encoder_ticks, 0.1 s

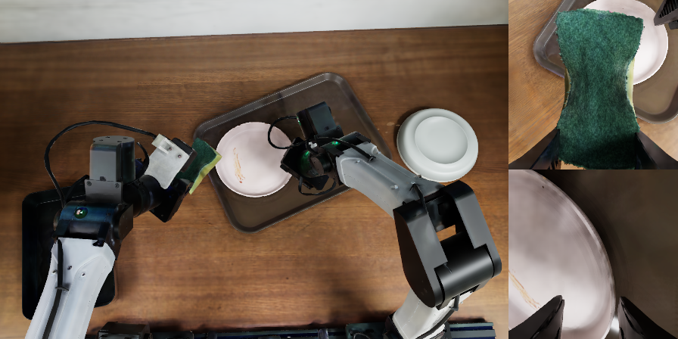R joints 21 107 63 -27 -13 57, 361 -64 50, 23 33 -92, -49 -78 -40, 35. L joints -7 66 51 -39 21 27, 295 154 191, 49 -41 -77, -63 -77 1, 43. Camera 35 22 916, 35 -1 -94, -4 -100 -1
2292,3263,2769,1746,1906,2701,35,1972,2805,2630,1604,2283,2353,43

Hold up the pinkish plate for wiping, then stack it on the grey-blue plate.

2295,3283,2747,1757,1905,2704,34,1972,2805,2630,1604,2283,2353,28
